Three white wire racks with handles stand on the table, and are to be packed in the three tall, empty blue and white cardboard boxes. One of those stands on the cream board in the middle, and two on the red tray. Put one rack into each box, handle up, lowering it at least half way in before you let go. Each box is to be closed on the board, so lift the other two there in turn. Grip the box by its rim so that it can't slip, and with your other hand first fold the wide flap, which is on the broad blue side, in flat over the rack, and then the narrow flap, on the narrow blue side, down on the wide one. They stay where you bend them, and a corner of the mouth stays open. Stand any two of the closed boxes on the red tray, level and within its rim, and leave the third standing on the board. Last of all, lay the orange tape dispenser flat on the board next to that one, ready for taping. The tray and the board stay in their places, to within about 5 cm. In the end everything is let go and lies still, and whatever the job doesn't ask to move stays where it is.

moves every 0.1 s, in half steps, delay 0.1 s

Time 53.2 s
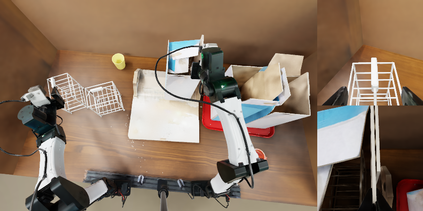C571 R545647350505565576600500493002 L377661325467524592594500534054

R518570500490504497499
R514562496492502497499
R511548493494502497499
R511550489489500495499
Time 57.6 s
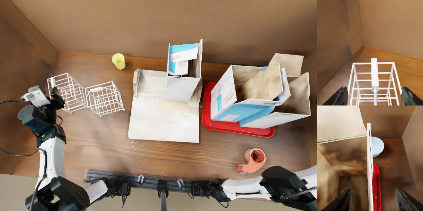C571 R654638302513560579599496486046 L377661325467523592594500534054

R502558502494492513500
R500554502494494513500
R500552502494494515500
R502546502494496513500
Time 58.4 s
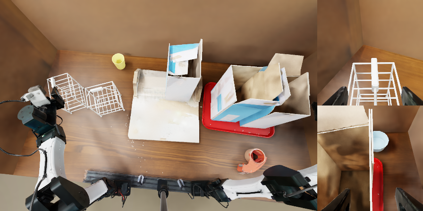C571 R655645302508562578599500490046 L377661325467523592594500534054

hold
hold
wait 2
R501516510
R500532520
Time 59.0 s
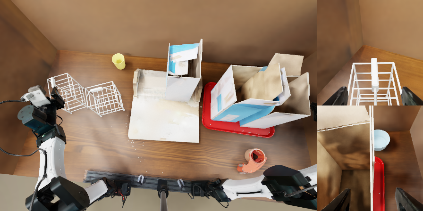C571 R655646302507562578600501491046 L377661325467523592594500534054

R498554532
R493556537
R484538534
R481516525
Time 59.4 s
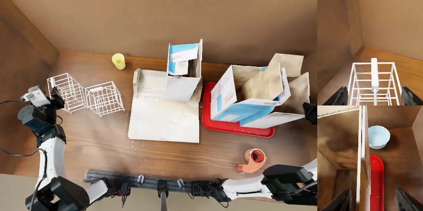C571 R658658308506561579600502491046 L377661325467523592594500534054

R483504510
R486504504494504501500
R486504504494504501500
R488504503494504501500
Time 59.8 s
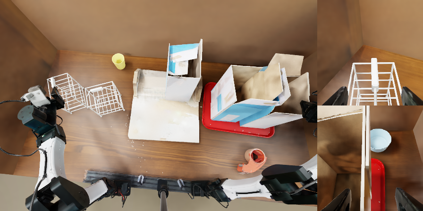C571 R657658309506560579600501491046 L377661325467523592594500534054

R488504503494504501500
R488504503494504499500
R490504501494502499500
R494500499
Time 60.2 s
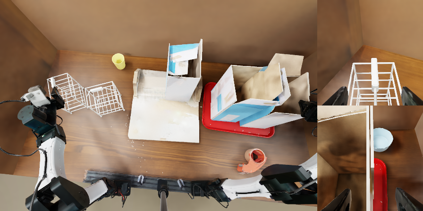C571 R656658309506561579600502491046 L377661325467523592594500534054

hold
hold
hold
hold
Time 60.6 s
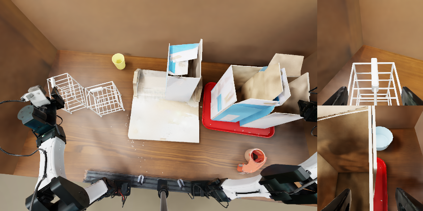C571 R655659309507562578599502490046 L377661325467523592594500534054

hold
hold
hold
hold
